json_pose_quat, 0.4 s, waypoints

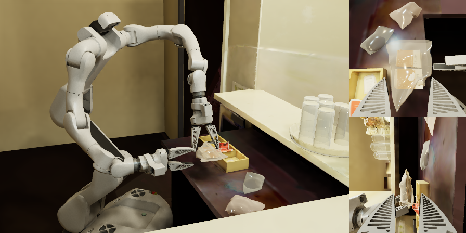R 518 -201 114, 79 62 0, 0 0 -100, 63. L 563 -103 123, 24 -30 -92, -78 -63 0, 108. Camera 973 -1670 870, -32 88 -34, 94 34 0
{"right": {"position": [0.518, -0.201, 0.114], "rotation": [0.635, -0.637, 0.310, -0.308], "gripper": 0.063}, "left": {"position": [0.563, -0.103, 0.123], "rotation": [0.087, 0.885, -0.422, 0.178], "gripper": 0.108}}

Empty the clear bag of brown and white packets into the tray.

{"right": {"position": [0.543, -0.182, 0.114], "rotation": [0.635, -0.637, 0.310, -0.306], "gripper": 0.065}, "left": {"rotation": [0.081, 0.886, -0.420, 0.179], "gripper": 0.101}}
